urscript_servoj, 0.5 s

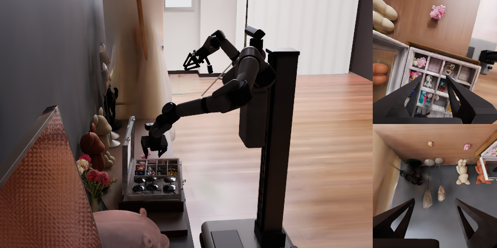R joints 46 72 123 -141 12 -67 -76, 280 -253 399, 78 0 -62, 2 100 2, 89. L joints -50 58 -59 -100 17 28 -50, 468 192 108, 11 -37 -92, -98 -21 -3, 54. Camera 482 1800 838, -9 -93 -34, -100 10 0
servoj([0.8104, 1.2503, 2.1453, -2.4595, 0.2181, -1.1680, -1.3295]) # right
rq_move(2) # right
servoj([-0.8776, 1.0039, -1.0303, -1.7396, 0.2995, 0.4947, -0.8787]) # left
rq_move(101) # left

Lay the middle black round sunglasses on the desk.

servoj([-0.8725, 1.0713, -0.9901, -1.6036, 0.2082, 0.2878, -1.0146]) # left
rq_move(95) # left
